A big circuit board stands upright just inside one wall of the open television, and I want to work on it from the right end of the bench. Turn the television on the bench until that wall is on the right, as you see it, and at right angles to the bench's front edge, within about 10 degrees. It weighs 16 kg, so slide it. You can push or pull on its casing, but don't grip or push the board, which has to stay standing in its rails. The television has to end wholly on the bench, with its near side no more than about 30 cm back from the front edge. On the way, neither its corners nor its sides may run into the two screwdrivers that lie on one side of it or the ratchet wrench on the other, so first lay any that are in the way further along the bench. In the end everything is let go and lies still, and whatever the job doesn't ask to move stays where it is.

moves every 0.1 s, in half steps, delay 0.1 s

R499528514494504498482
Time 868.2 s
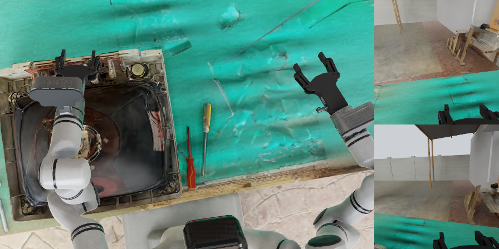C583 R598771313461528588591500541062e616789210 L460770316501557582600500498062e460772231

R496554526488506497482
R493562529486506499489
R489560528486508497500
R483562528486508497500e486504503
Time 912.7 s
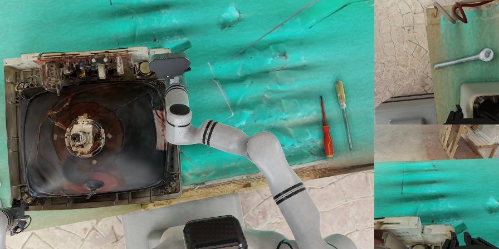C583 R519829328501577564600494506017e564747257 L413840217503600500496501600018e430771172

R493500497 L498500493
R493502497 L500500496
R494502498 L500500496
L500500496
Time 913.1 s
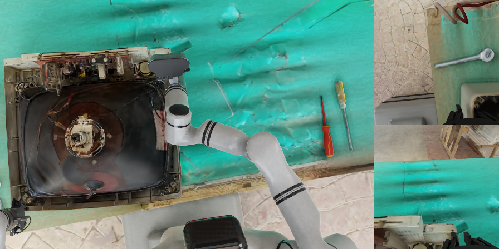C583 R518829328500577564600494506017e564746257 L413840217503600499496501600018e430771172

L500500496
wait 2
R500480496
R500460494
R496450494503498497511
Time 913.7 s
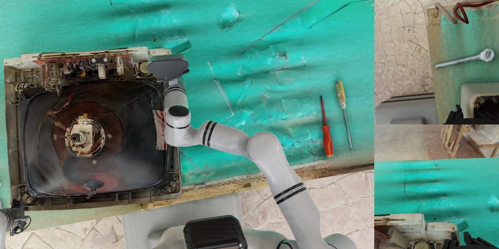C583 R517826327500577563600495507017e564745257 L413840217503600499496501600018e430771172

R493454486507498494511
R492474488503498497507
R499490502
R504496506
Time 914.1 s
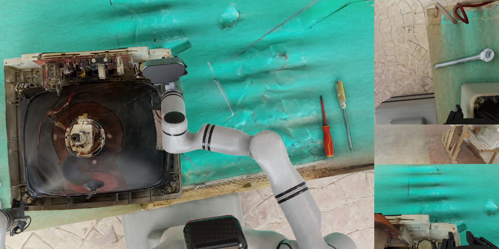C583 R516821325501576565599492508028e564741258 L413840217503600499496501600018e430771172

hold
hold
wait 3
R509518506
R518538509501502498500
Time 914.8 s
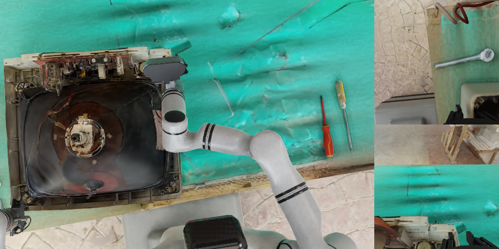C583 R516821326500576565599493508028e564742258 L413840217503600499496501600018e430771172

R516546504
R504542500
R501524498
R501520498
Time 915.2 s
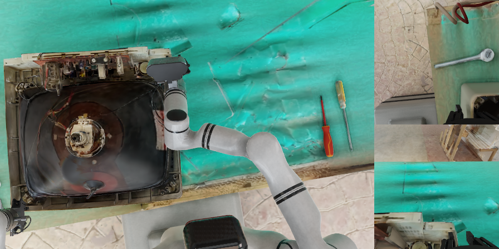C583 R519829326502576565599491507028e564746257 L413840217503600499496501600018e430771172

R498522499
R500522496
R503516497500500500495
R508514501500500500495
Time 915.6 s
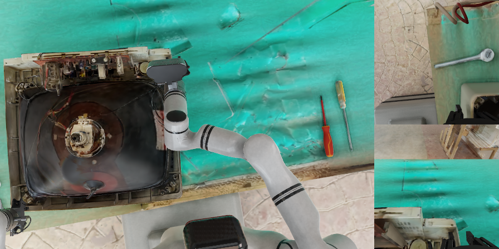C583 R519832326502576565599492507026e563748256 L413840217503600499496501600018e430771172

R511514500
R511512500501500498493
R513510501500500500494
R510508502
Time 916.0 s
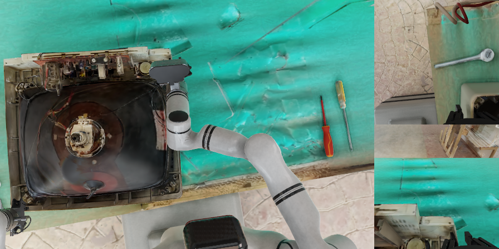C583 R520834326501576565599492508018e564749256 L413840217503600499496501600018e430771172

R512506503
R512502503
R512502503
R512502503
R512502503
R512502503
R512502503
R512502503
R512502503 L499500519506498500500
R512502503 L499502540513498501500
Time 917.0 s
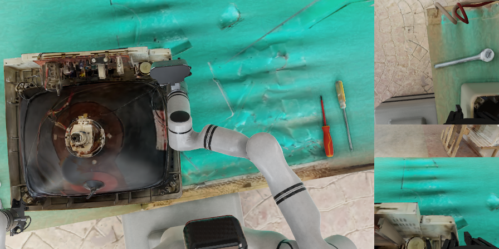C583 R520834326501576565599493508018e565749256 L413839217503600500495500600018e431771171

R512502503 L501506537517496500500
R513502501 L501508520517496500500
R523500507502504494500 L502502533517500500500
R533500513504506491500 L500494554514502501500
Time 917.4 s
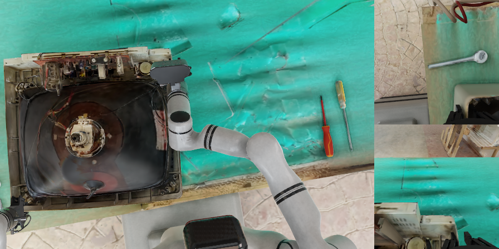C583 R520834326500576565599493508018e565749256 L412841220503600508493492599018e432772170

R545498516503508488500 L500490565514502501500
R560494517503512488500 L500486575519504501500
R562492516502512490500 L500486577523504502500
R567492516503512488500 L501486580525504503500
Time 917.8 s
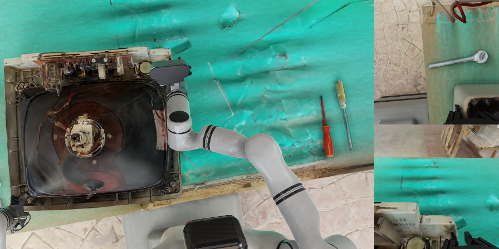C583 R520834326501576565599492508022e565749256 L412840221503600506492494600022e432773171

R564496519503514488500 L501486580523504502500
R564496519503514488495 L501484580523504501500
R564496519503514488495 L501478580523504501500
R565492515503514488505 L501474580525506503500
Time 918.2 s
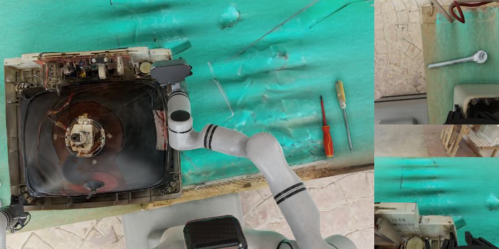C583 R521834326501576565599492508023e565749257 L412840221503600506492494600023e432773172

R566490513503514488500 L500478582525506503500
R567494516503514488500 L500482582523506502500
R564498519503512488500 L501488580521506502500
R565500521503514488500 L500490592523508501500e499506525
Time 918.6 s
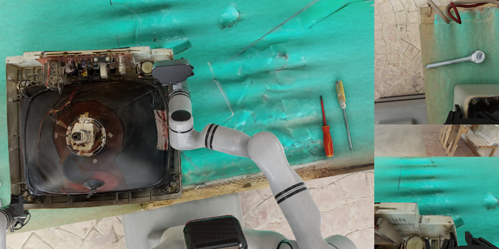C583 R522834326502576565599491507023e566749257 L412840222503600507493493600020e432773172

R565498519503514488500 L500492586523506502500
R575498523503516488500 L500490586525504503500
R571498522501516487500 L501492608529506503500e500504522
R593502526501520486500e509496506 L500494614529506503500e499504525
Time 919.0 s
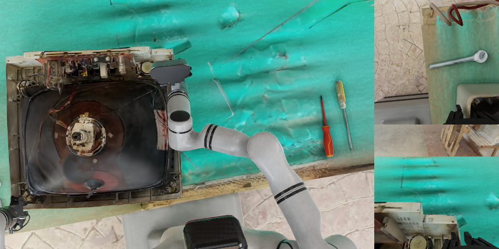C583 R521834326502577564599492507019e565748257 L411840222503600506494494600019e432773173

R576500519503516488500 L507490608528508500500e499506525
R590500523502518484500e512496507 L509490598525508501500
R579498518501516486500 L507496640533512502500e499508536
R587494515501518486500e514492508 L510496616530510501500e498504527
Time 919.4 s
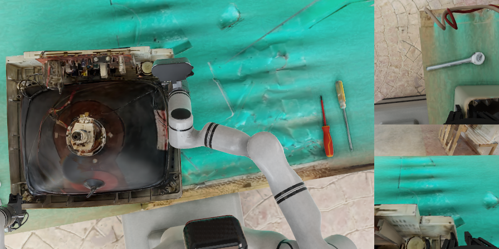C583 R522834326502577563600492506020e565748257 L411839218503600503493497600020e431773173

R581496513501516487500 L509502646534512501500e499508540
R500500500500500500500 L500500500500500500500
R500500500500500500490 L500500500500500500500
R506500500501502498494 L503498493
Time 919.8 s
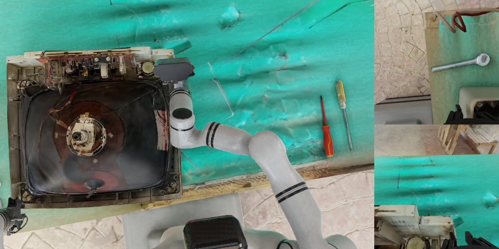C583 R522833326502578563600493506019e566747258 L411839219502600503494497600018e431772172

R510498502 L501498492
R510498502
R510500502
R510500502
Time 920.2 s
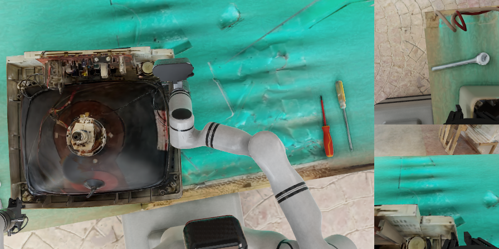C583 R522833326502578563600493505018e566747258 L411838218502600504494497600019e431772172

R510500502
R510500502
R510500502 L505502521504500500500
R511502504 L510506547511502500500
R510504506 L515510543513502499500
R510504506 L518510520510502497500
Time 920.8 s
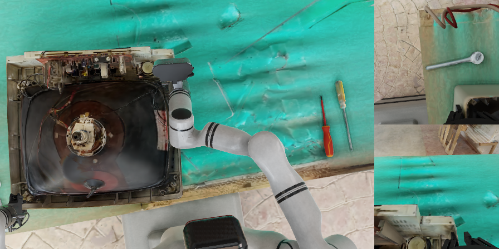C583 R522834326502578563600493505018e566747257 L412839222502600507494494600018e432773173

R522500504500504496500 L513500537513502499500
R532498506497506490500 L508494557515504500500
R545500511498508488500 L505490569517504500500
R556502516503510488500 L506486578521504502500
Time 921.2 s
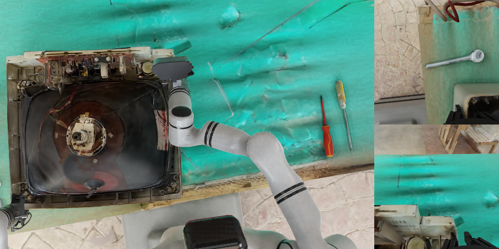C583 R522834326503579562600492506019e565747257 L413840222502600507494493600021e433774173

R560502517503512488500 L504484581523504501500
R565498515503512488500 L506484584523506501500
R565494510503512488500 L506484584523506501500
R564492508503512488507 L504482581523506501500
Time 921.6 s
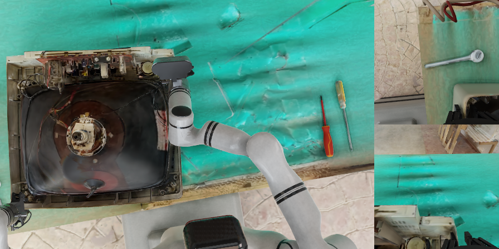C583 R522834326503578562600492505021e565747257 L413840223502600507494493600023e433774174

R560496511501512487500 L506478588527506502500e497500514
R561496513501512487500 L506484584525506501500e496498511
R561498513501512487500 L506484584523508501500
R562498512501514487500 L506484584523508501500
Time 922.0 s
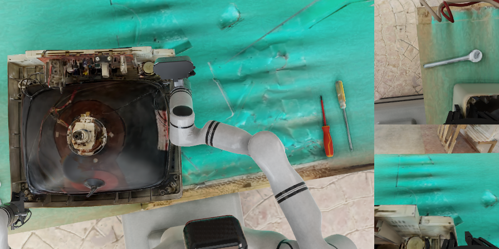C583 R523834326503579561600492505022e566747258 L413839223502600507494493600023e433774174

R565500515501514487500 L505482586523508501500
R566500513501514487500 L505480586525508501500
R565496510501514487500 L505478586525506501500
R567494509501514487500 L506482588525508501500
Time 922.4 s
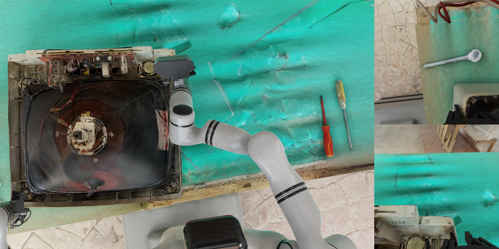C583 R523834326504579561600492504022e566747257 L413839224503600506495494600023e432774175

R568498512501514487500 L505486592525508501500
R570502515501514487500 L507486608528510500500e498504527
R571504515501514487500 L506488599525508501500
R572504513501514487500 L506482599527506502500
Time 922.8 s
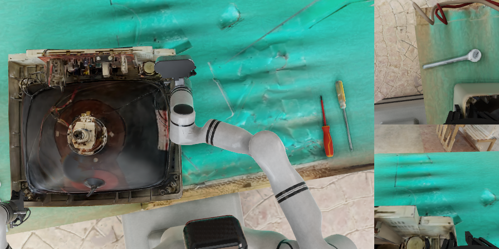C583 R524834326504580560600492504023e566747258 L412839224503600504497496600022e432774177

R573500512499516487500 L506482599530506501500
R576498509499516487500 L506480599530508501500
R586498510500518485500e510492506 L506480599530508501500
R578498509500516485500 L507478602530508501500
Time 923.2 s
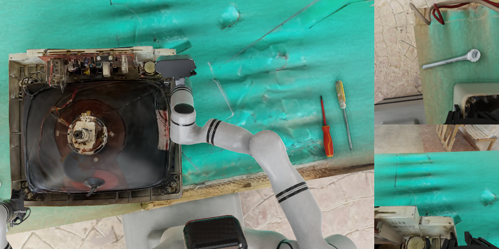C583 R524833326504580560600493503023e566746258 L413839224503600504497496600021e431774177

R575500510500514485500 L507474614532508502500e495500524
R575500510500516485500 L508478604528508500500e495496519
R572498509500514485500 L508480595528508500500
R564498508501512487500 L509480587525508501500
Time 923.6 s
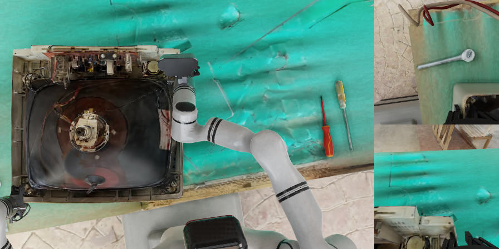C583 R528834326507581559600491500022e567745258 L413838228503600507498493600023e431773179

R559500508500512489500 L507482580523508501500
R560502511500512489500 L509482598525510501500e498500523
R564506512500512489500 L509486587523506501500
R565502510498512488500 L509484587526506499500
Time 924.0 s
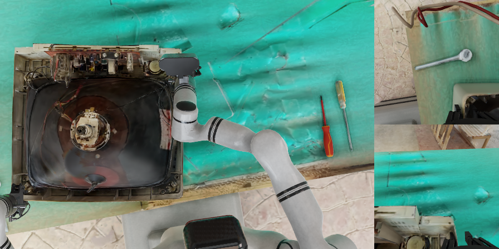C583 R528834326507581558600492500022e567745258 L412838228503600506500494600022e431773179

R566498507499512487500 L510484590526506499500
R567496505501514487500 L509480592526506499500
R568500507499514487500 L509476592526508499500
R578504509500514485500e506502502 L511478614530510501500e498500527
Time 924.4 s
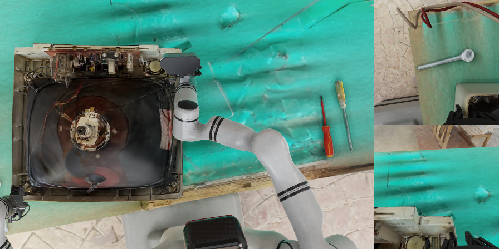C583 R528834326506582557600493500021e567745259 L412838228503600505500495600020e430773180

R574504510500514485500 L511482599526508499500
R572506509500514485500 L511486608530508501500e497498518
R581502508500516485500e509502504 L512488599528508500500e495496513
R576498504500514485500 L511488603530508499500
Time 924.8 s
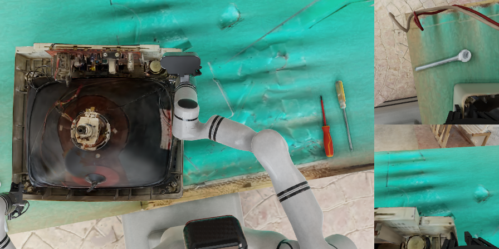C583 R528834326507582557600493499021e567745259 L412837228502600503501497600021e430773182

R578500505498514484500 L514488617533508498500e502502518
R578500505498514484500 L514490607530508499500e499498514
R575502506499516487500 L516486618532508500500e495496517
R579504507500516485500 L518486623533510498500e496496522
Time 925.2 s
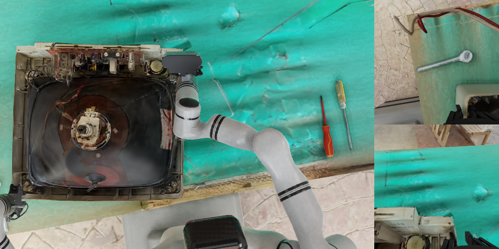C583 R529834326507583556600493498023e568745259 L411837229502600504502496600019e430773182

R579504507498516484500 L523486623534510496500e498498523
R580500504498516484500 L519486609529510498500
R578498503500514485500 L525490650537512498500e500500532
R578498503500514483500 L526490624534510496500e496496520
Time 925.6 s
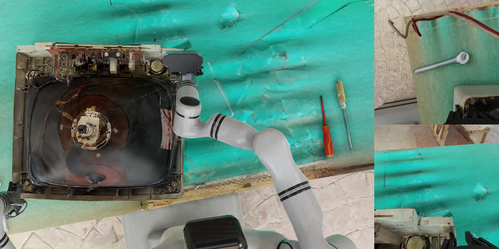C583 R529834326507583555600494497020e568745259 L411836229502600504502496600019e430773183

R592500502499516480500e517500507 L525484628534512496500e498498527
R585500503498514482500 L527490655537514498500e499500536
R584504505498516482500 L522488612529510498500
R582504504498516482500 L527492655539514498500e501504535
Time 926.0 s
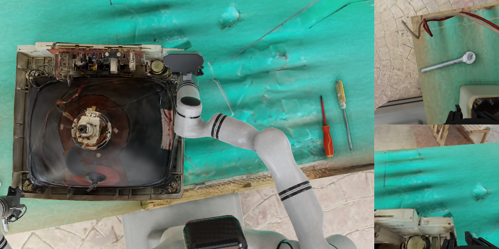C583 R530834326507583555600494497023e568744259 L411836230502600504503496600020e429772182

R583502503498516482500 L529492629534512496500e498498521
R582496498498514482500 L528486631534512496500e501500530
R582494498498514482500 L529494660538514496500e501504541
R584498501498516482500 L524490615529510497500
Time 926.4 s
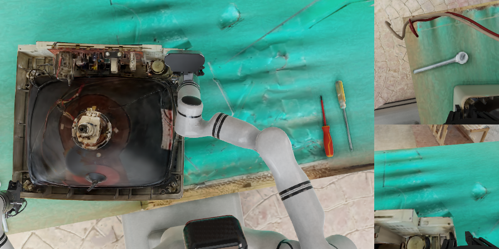C583 R530834325507584554600494497023e569744260 L410835226502600501502499600021e429771183

R580500504498516482500 L530494658540514496500e504506540
R581502506498516482500 L530488630534512496500e499500523
R583506507498514482500 L531484633534512496500e500500532
R582502504498514482500 L531490661538514496500e502502544
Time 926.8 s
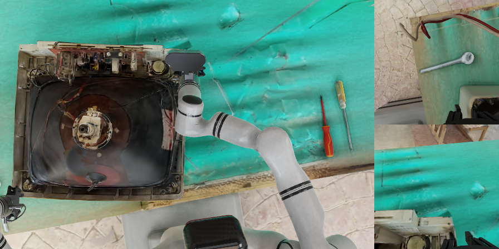C583 R531834325507584554600494496023e569744260 L411836231502600504503496600020e429771182

R581498502498514482500 L527488618529510497500
R579496501498514482500 L532492659540514496500e504504540
R581498502498516482500 L533490634536512495500e501500524
R582502504498516482500 L532484637534514496500e501500535
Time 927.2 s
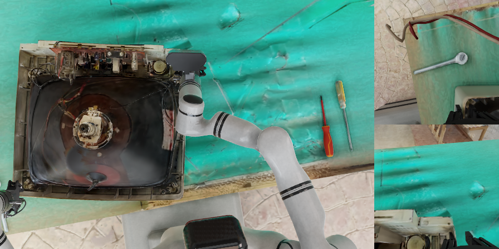C583 R531834325508584553600494496024e569744260 L410835227502600501502499600021e428771183

R583504507498516482500 L533490661538516496500e502502544
R584504505498514482500 L532488637536512495500e503504531
R583500503498514482500 L532484637536512497500e502502533
R583498503498514482500 L534486666540516496500e503502546
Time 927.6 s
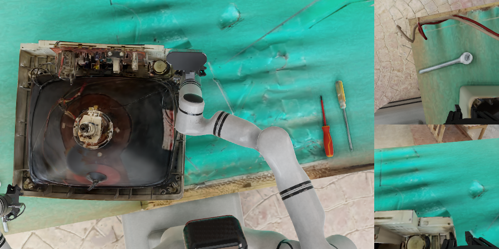C583 R532834325508585553600494495024e569744260 L410835231502600503504497600020e428771183

R500500500500500500500 L500500500500500500500
L500500500500500500500
R506500502 L501498492
R508500501 L499500491
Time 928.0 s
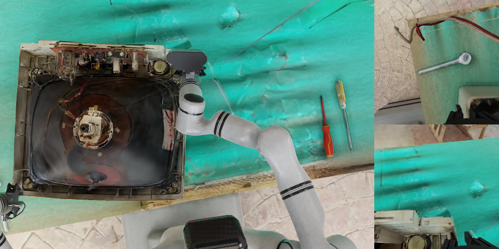C583 R531834325507585552600495495019e570744260 L410834227502600502503498600019e428771183

R510500502 L500500496
R510500502 L500500496
R510500502 L506506517503500499500
R509502504 L512516541507500498500
R511504504 L515524538510502497500
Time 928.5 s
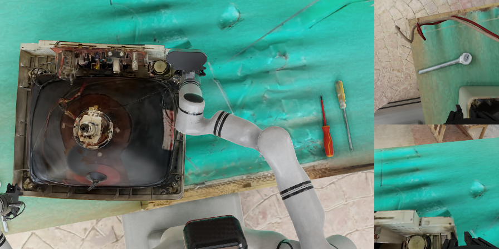C583 R531834325507585552600495495019e569744260 L411836230502600503503497600018e429771183

R509504504 L517524517510502497500
R510502502 L519528523514502497500e514516475
R510500502 L523526513510502495500
R520500504503500493500 L511508532512502498500
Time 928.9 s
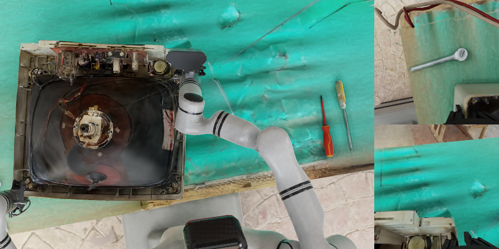C583 R531834325507585552600495495018e569745259 L413840231503600507503493600018e431773181

R530502505505500487500 L509502553513504499500
R545502507504504484500 L509494564517504500500
R559500508501508486500 L509486575521504502500
R562498507501510487500 L511490599527506502500e506508524
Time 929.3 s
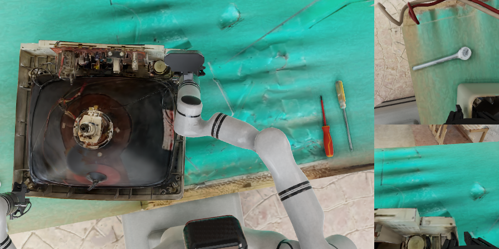C583 R531834325508584554600492497019e568745259 L413840231503600507503493600019e431774181

R566496507501512486500 L513490582522506500500
R564496506501512486500 L512484580522504498500
R564496506501510486500 L513486598526506499500e501502520
R564500508500510485500 L513488582523506501500
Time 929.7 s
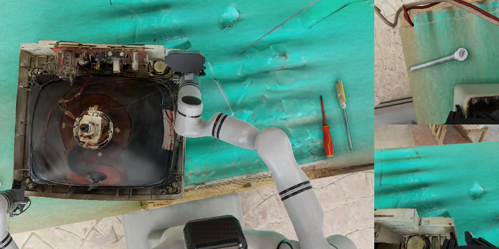C583 R531834325508583554600492497022e569744259 L413839231503600506503494600021e431774182

R565504509499512487500 L513482582524506499500
R565502509501512487500 L513482582524506499500
R567498505501512487500 L512482584524506499500
R568496503499512487500 L514484585524508499500
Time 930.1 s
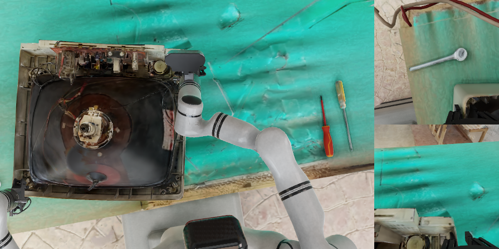C583 R532834325508584554600492497022e569744259 L413839232503600506503494600023e431774183

R568496503500512485500 L514484585524508499500
R569498506500514485500 L515488605529510498500e502504522
R571502506500514485500 L515490592526508499500
R580504510498514484500 L516488622533510498500e502502522
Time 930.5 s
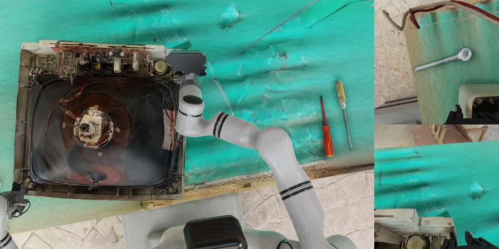C583 R532834325508584554600493496021e569744260 L412839232502600505504495600020e431774183

R574504508498514484500 L519492609529508497500e499500519
R574504508500514485500 L518490595526508499500
R576500504500514485500 L522494640535512499500e503504531
R577494500500514485500 L522490612529510497500e498498523
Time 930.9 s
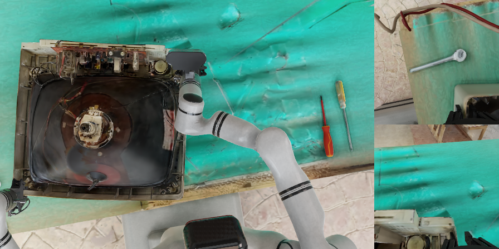C583 R532834325508585553600493495022e569744260 L412838228503600503504497600020e431774184

R577494500498514484500 L523494642535512499500e501502535
R578498503498514482500 L523488617529508498500e502502529
R588496500497514480500e513500505 L523494644535510499500e502502537
R582496500498514482500 L524492613529510497500e502504527
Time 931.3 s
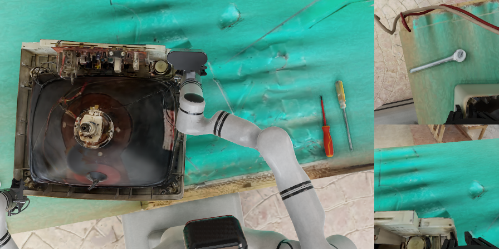C583 R532834325508585552600494495022e570744260 L412837228503600503504497600020e430773183

R579498501498514482500 L525496643536512497500e504504538
R500500500500500500500 L500500500500500500500
L500500500500500500500
R504500501 L501498492
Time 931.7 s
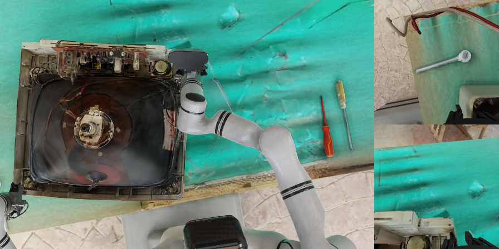C583 R532834325507585552600494495020e570744260 L412837228502600503504497600018e430773182

R506500502 L500498494
R506500502 L500500496
R506500502 L500500496
R506500502
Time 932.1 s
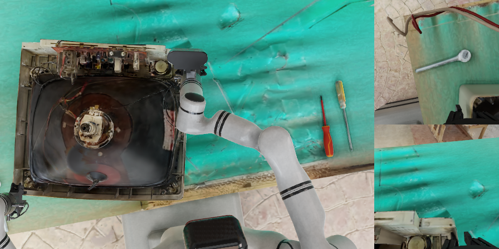C583 R532834325508585552600494495018e570745260 L412837228502600503504497600019e430773182

R506500502 L500500496
R506498500
R494498498500500500500 L501504520507500498500
R484502498499498502500 L502512544513500499500
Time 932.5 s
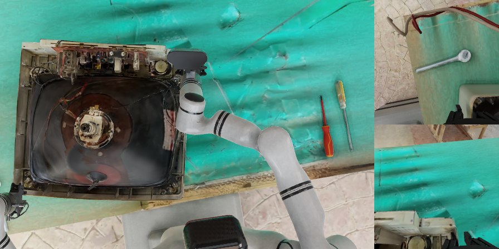C583 R532834325508585552600494495018e569745259 L412837229503600504504496600018e431773182

R485504500505496498500 L502512537512502498500
R487508501511496494500 L504508517504502500500
R486506497513494490514 L503510514511500500500
R487504495511494489500 L503514514518500498500
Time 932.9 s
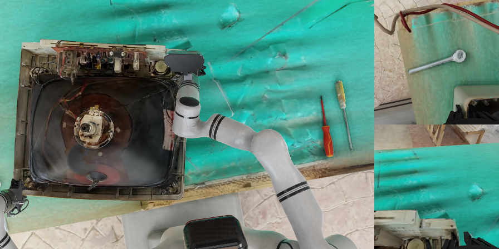C583 R532835326512581558599489495022e566746258 L411840232503600509504491600018e432774182

R509504499506500491495 L506504533518502498500
R528502500502504494487 L507494548513502499500
R527498502501504496491 L507490552513504499500
R542498502501508492500 L507486559515504500500
